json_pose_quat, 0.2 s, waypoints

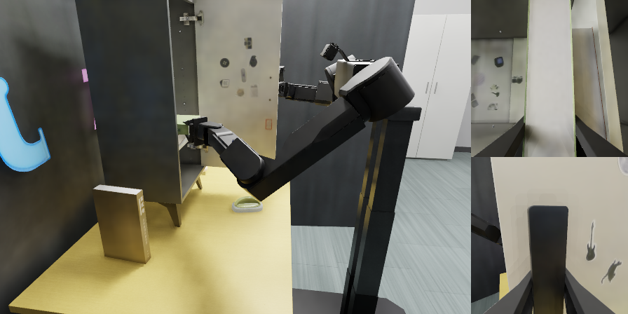R 280 -400 524, 44 88 16, 90 -45 0, 29. L 592 -117 404, 82 -57 0, 0 1 -100, 38. Camera 242 985 698, 13 -93 -34, -99 -14 0
{"right": {"position": [0.280, -0.400, 0.524], "rotation": [0.401, -0.550, -0.341, -0.648], "gripper": 0.029}, "left": {"position": [0.592, -0.117, 0.404], "rotation": [0.328, -0.324, 0.630, -0.625], "gripper": 0.038}}

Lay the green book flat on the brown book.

{"right": {"position": [0.274, -0.395, 0.524], "rotation": [0.408, -0.545, -0.344, -0.646], "gripper": 0.022}, "left": {"position": [0.598, -0.122, 0.398], "rotation": [0.328, -0.329, 0.628, -0.624], "gripper": 0.033}}
